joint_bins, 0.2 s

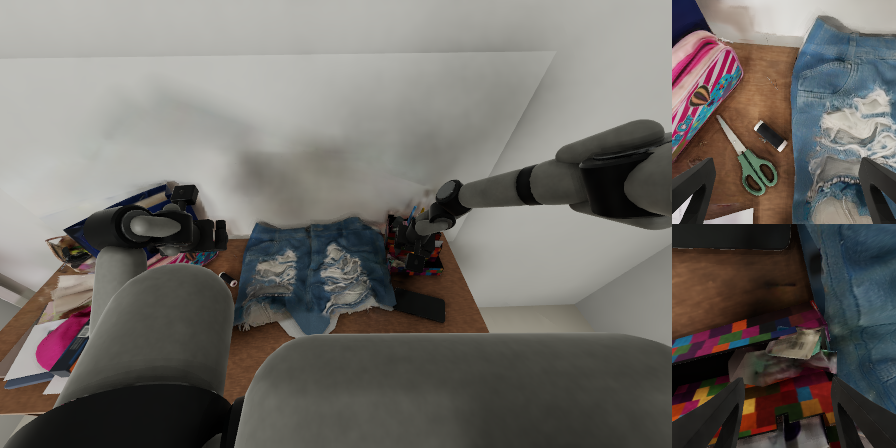R joints -68 24 -99 -58 -35 -30 -28, 494 -151 91, 7 9 -99, 25 96 11, 53. L joints 17 31 41 -140 64 90 20, 433 375 236, 58 8 -81, 13 -99 -1, 89. Torso joints 704. Base. Camera 62 60 674, 69 0 -72, 0 -100 -1

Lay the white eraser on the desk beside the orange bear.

132 125 130 133 123 127 133 151 128 128 128 128 128 128 128 252 128 128 128 128
